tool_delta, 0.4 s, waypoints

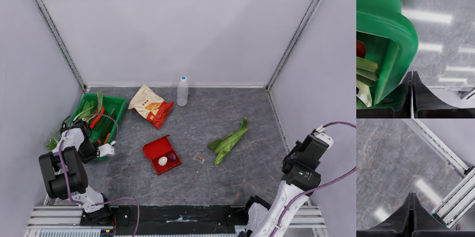R 441 717 309, 53 64 55, 72 0 -69, 0. L -411 934 389, 1 100 -5, 22 -5 -97, 0. Camera 981, 1 83 56, 100 -2 0

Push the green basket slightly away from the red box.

R500500500501500500500 L504490496504501500500
